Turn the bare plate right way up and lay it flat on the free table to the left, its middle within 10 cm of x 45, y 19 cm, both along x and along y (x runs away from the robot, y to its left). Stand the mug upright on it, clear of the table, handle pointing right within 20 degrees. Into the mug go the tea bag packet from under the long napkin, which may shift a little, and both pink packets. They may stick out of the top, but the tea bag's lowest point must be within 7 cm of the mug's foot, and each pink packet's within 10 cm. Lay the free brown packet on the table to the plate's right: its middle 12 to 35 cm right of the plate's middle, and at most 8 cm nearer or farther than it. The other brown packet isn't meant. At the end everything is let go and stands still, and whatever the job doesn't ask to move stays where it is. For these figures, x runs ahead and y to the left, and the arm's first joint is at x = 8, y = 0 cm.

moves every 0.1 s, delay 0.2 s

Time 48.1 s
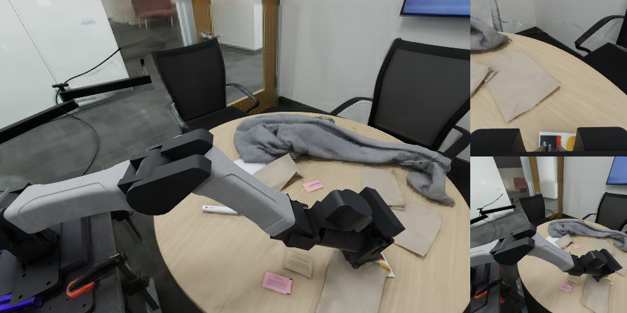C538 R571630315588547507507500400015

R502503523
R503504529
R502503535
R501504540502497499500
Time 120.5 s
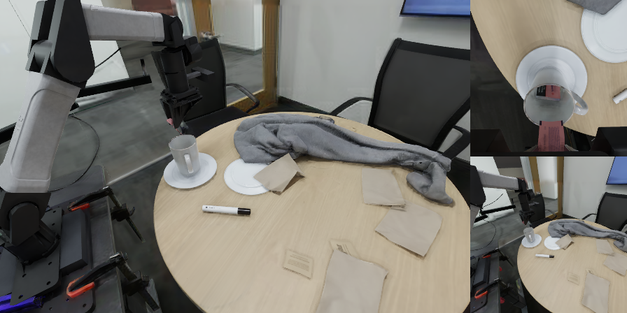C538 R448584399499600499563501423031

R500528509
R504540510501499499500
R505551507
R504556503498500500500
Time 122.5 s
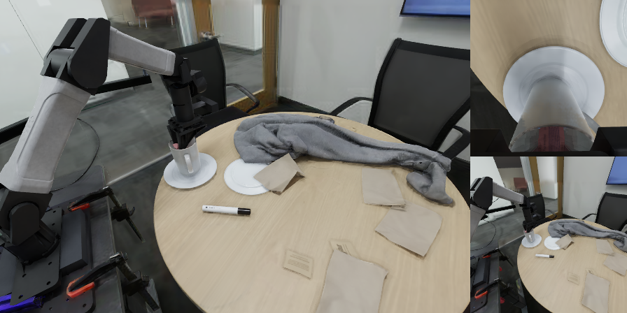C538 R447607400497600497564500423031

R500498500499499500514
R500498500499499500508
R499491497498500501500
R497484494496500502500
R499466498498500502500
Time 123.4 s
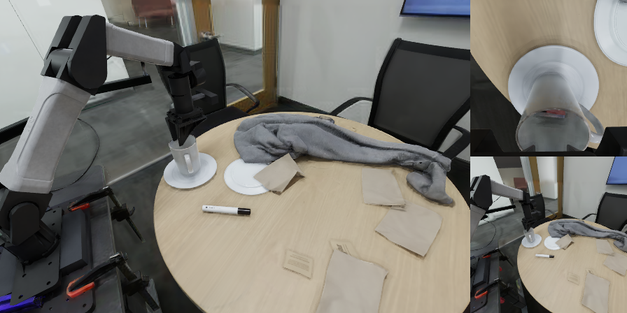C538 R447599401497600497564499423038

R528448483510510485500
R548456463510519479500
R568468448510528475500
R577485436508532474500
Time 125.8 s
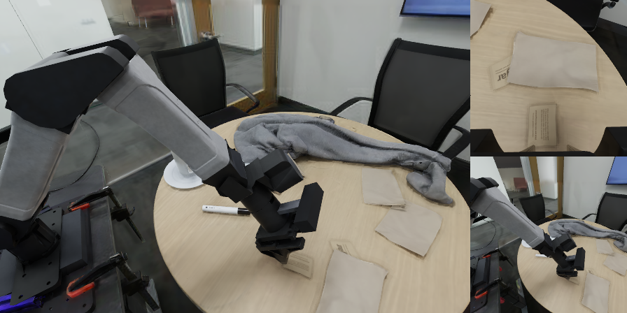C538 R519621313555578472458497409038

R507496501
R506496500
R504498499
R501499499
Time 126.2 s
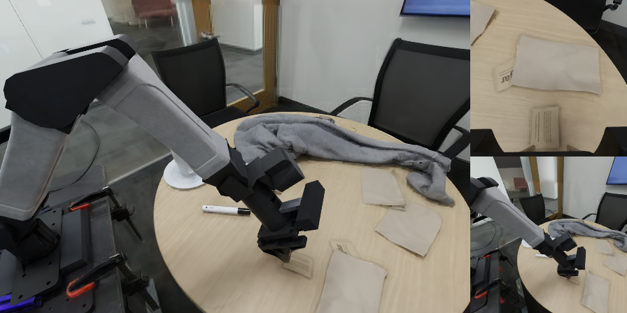C538 R521620313557578473460498409038

hold
hold
hold
R503503500500501499534
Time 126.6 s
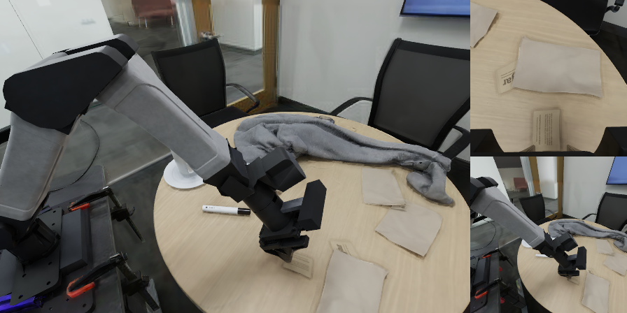C538 R521620313557578474460498408038

R506506499500501499534
R512513499501501499521
R515519498
R512521498
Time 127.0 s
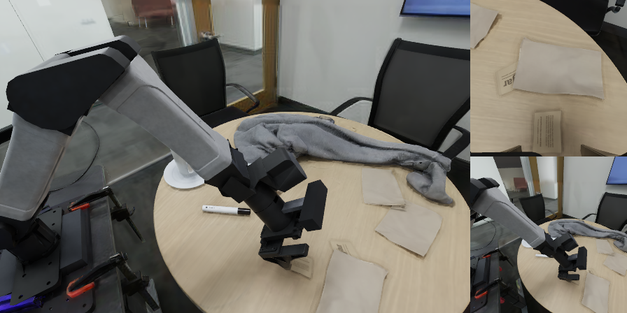C538 R523621313558577474460499408073

R507520498
R503516500
R502513501
R502511501
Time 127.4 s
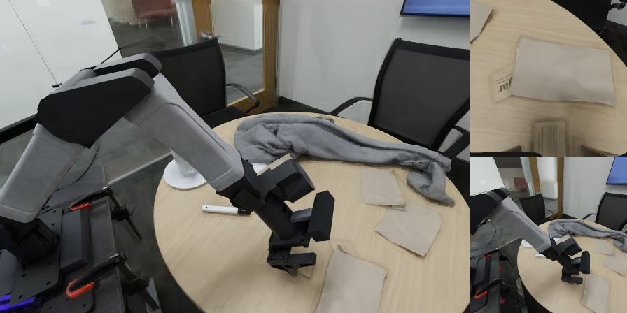C538 R526627312558577474459499409073

R502510501
R501509501
R500507501
R499506501
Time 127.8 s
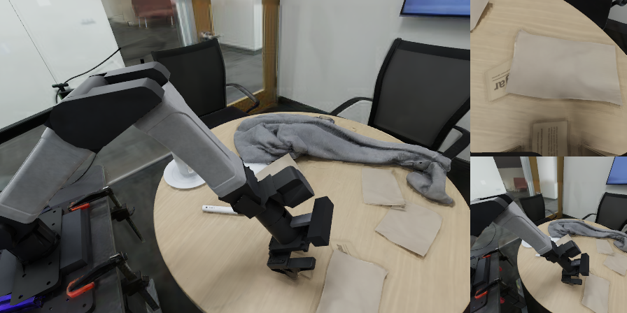C538 R526631313558577474459499409072

R498506501
R498506500
R497506500
R497506500
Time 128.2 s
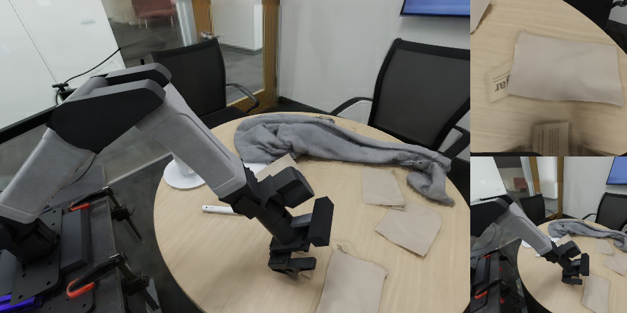C538 R527631313558577474459500409072

R498506501
R498506500
R498506500
R498505500500501501495
R498504500500501501495
R498504500500501501495
R497504500500500501495
R497504500500501501495
R496504501500500501495
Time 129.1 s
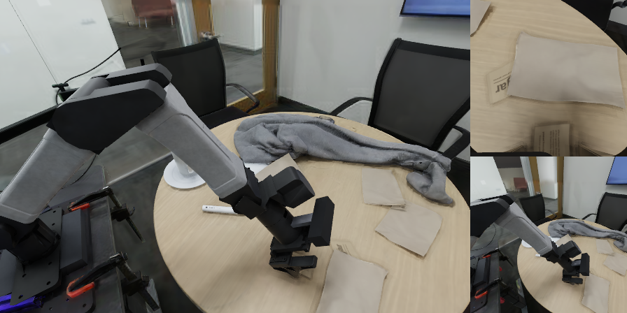C538 R527631313559577474459500409063

R496504500500501502495
R496504500500501502495
R496503500500500502495
R496504500500500502495
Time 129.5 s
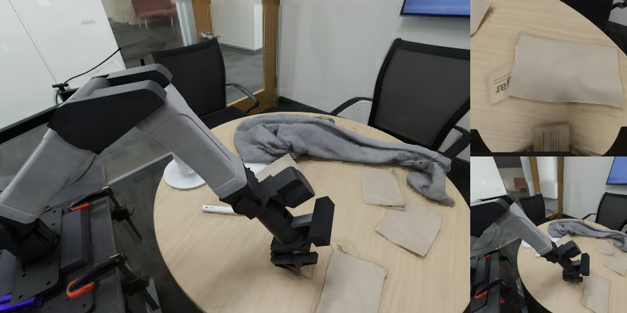C538 R528631313559576474459500409052

R496503500500500502495
R496503501500500502495
R496503501500500502495
R496503501500500502495
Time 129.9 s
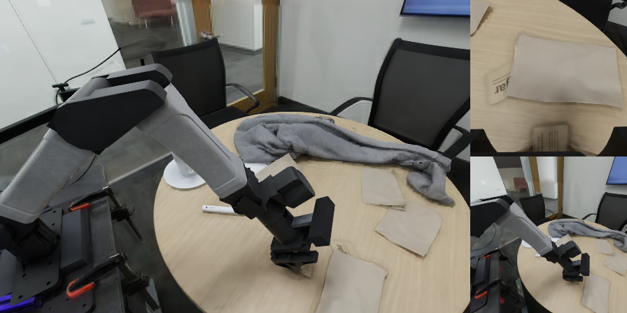C538 R528631312559576473459500409045

R496503501500500502495
R501496501500500499495
R505488502501500497509
R510479502501500494500
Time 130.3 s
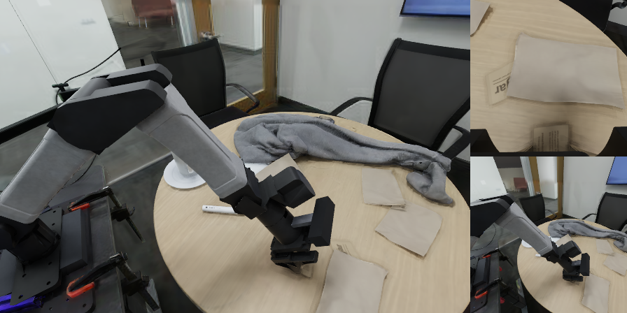C538 R528631312559576473459500409043

R516469503501500492500
R521458503502500489500
R526446504502500486500
R522434507502501484500
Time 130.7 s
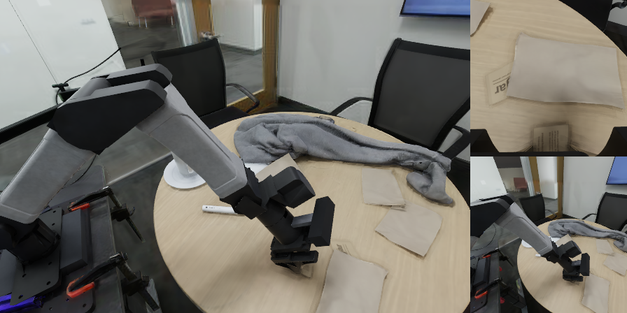C538 R528631312559576473459500409043

R517426510502502483500
R491436518502503488500
R467452524501504493500
R441467535500504499500
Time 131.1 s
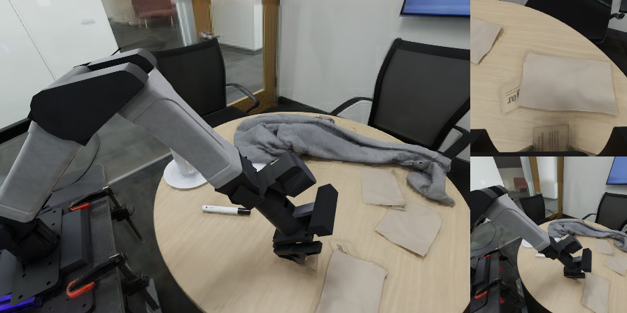C538 R529620313564573474458504409043

R428474540499503503500
R429473540500503502500
R435469537500503499500
R455483528501503496500
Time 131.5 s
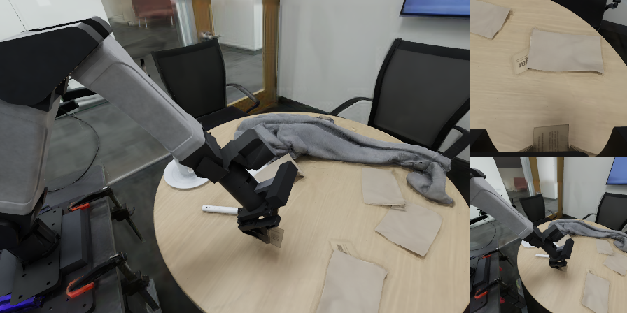C538 R509615325559576474458501409043

R470500521501502496500
R487515511501502495500
R499522504501502494500
R505523501500502494500
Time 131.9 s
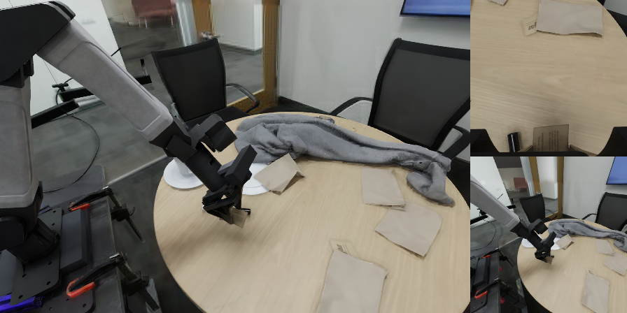C538 R491615336557579475461499408043

R507520500501502493500
R510511502501502492500
R511506502501501492500
R512502503501501492500
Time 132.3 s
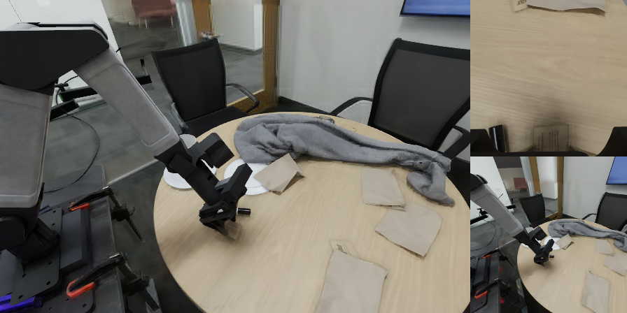C538 R487626335554580473460496409043

R512501502501501492500
R510500502501501493500
R509498501501501494500
R508497501501501494500
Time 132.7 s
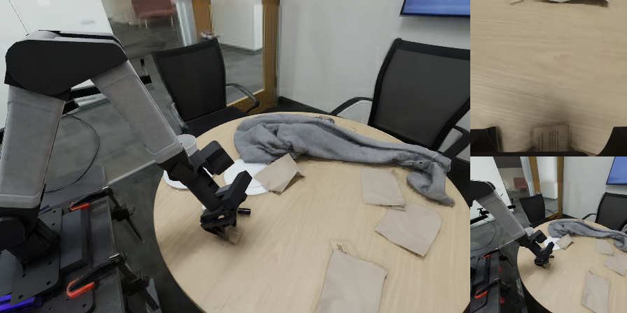C538 R487630335554580473459497409043

R508497501501501494500
R508497502501501495500
R508497502501501495500
R508497502501500495500
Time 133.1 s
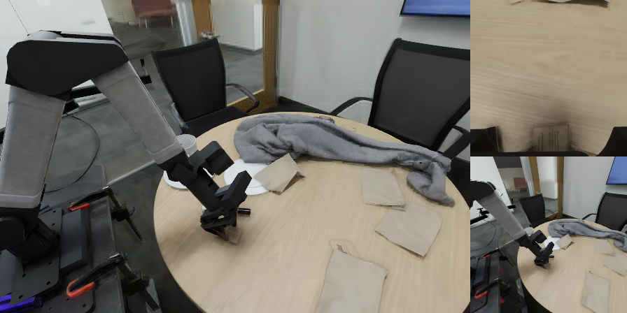C538 R487631335554579473459497409043

R508497502501500495500
R508497502501500495500
R508497503501500495500
R508497503501500495517
R508496503501500495517
R508488504502500495512
R509481508504500495500
R506467506504500496500
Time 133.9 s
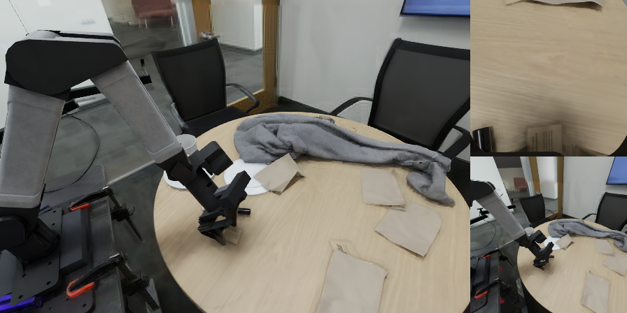C538 R486630333554578469459493409059

R503454505503499497500
R499437502503499497500
R494430498502499496500
R488434494502500496500
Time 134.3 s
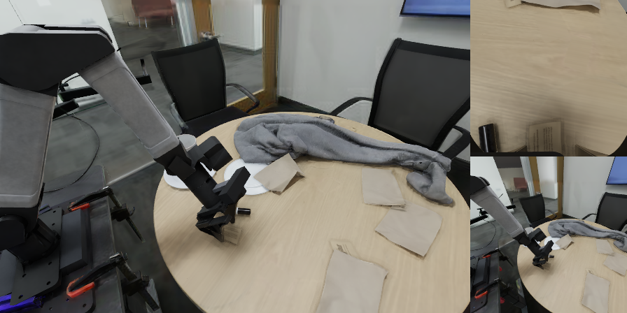C538 R486625333553579471459494409059

R484441491
R486460492501500499500
R491473495501500498500
R494485496
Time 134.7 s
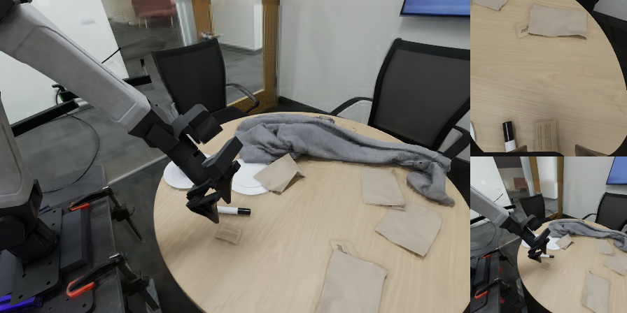C538 R485605333557577473459498409059

R496490497
R499489498
R502487500502500496500
R503487501502500496500
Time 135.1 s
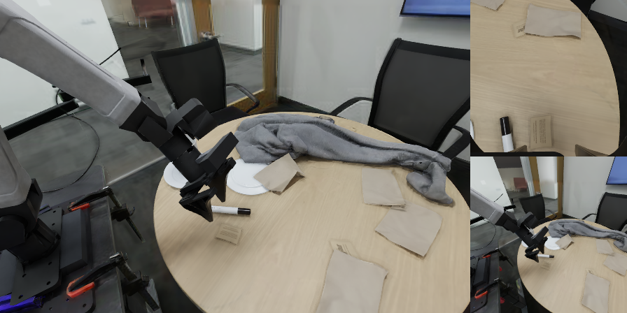C538 R482603332555578472459496409059

R504488501502500496500
R503493500
R501498500
hold
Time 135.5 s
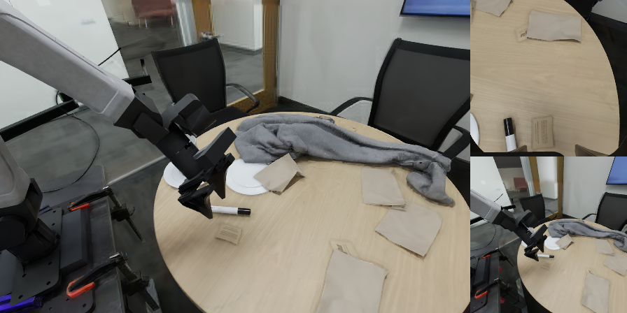C538 R483600332557577473459499409059

hold
hold
hold
hold
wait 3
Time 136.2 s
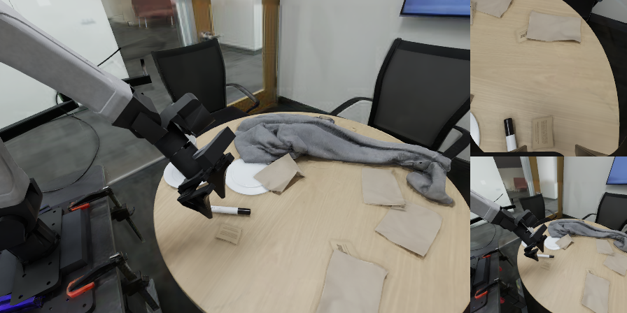C538 R482600332558577473459499409059

hold
hold
hold
hold
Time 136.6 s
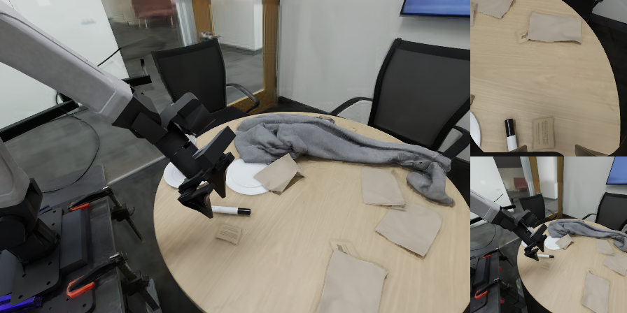C538 R483600332558577473459499409059

hold
hold
hold
hold
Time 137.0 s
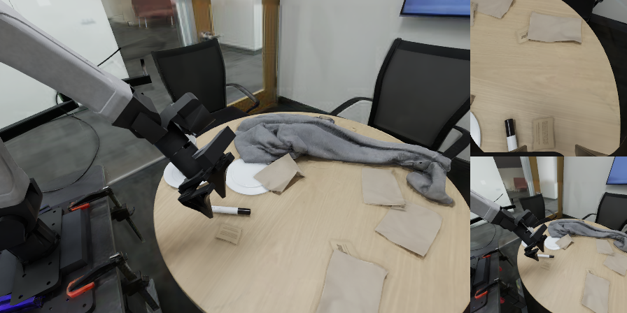C538 R483600332558577473459499409059

hold
hold
hold
hold
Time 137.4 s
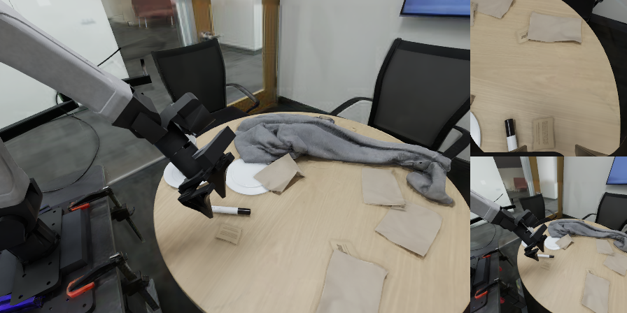C538 R483600332558577473459499409059

done
